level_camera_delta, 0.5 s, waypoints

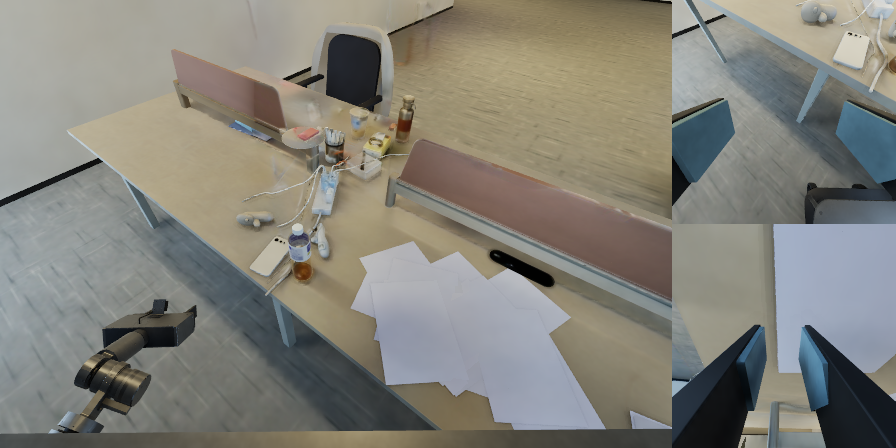R 820 769 -9, 11 97 23, -91 0 42, 25. L -402 734 406, -1 67 74, 100 -1 3, 82. Base. Camera 846, 0 71 70, 100 -1 0

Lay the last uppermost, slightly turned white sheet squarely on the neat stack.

R489450468498499500501 L500500500 B500500499
